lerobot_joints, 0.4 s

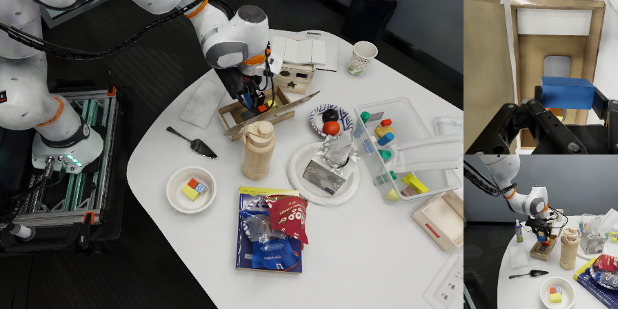R joints 12 24 1 -122 -1 150 -10, 571 130 98, 4 1 -100, -38 92 -1, 60. Camera 468 -508 918, 3 46 -88, 100 -6 0
{"j1.pos": 11.7, "j2.pos": 23.9, "j3.pos": 0.9, "j4.pos": -122.3, "j5.pos": -1.0, "j6.pos": 149.9, "j7.pos": -9.6, "grip.pos": 69}

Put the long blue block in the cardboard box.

{"j1.pos": 12.3, "j2.pos": 31.3, "j3.pos": 0.4, "j4.pos": -116.4, "j5.pos": -1.9, "j6.pos": 147.0, "j7.pos": -9.3, "grip.pos": 38}
